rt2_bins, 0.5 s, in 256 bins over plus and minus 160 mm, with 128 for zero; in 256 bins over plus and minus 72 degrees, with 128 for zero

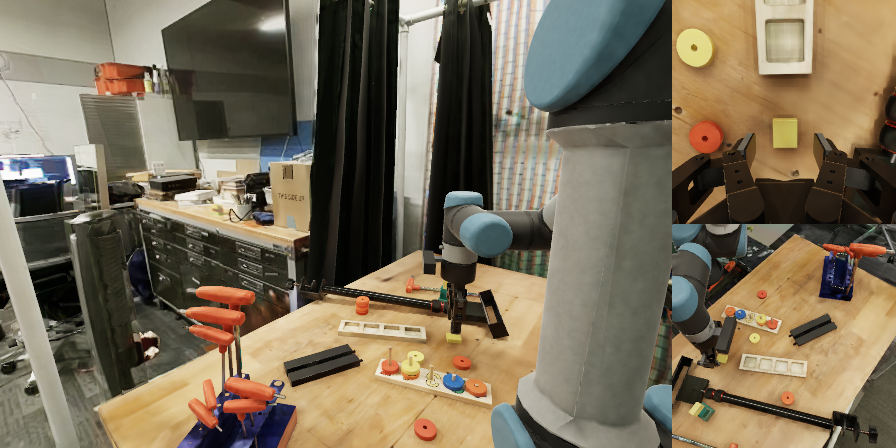R 378 -223 53, 0 0 -100, 53 -85 0, 53. Camera 84 462 465, 68 -69 -24, -71 -70 -2

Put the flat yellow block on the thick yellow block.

0 128 128 119 128 128 128 129
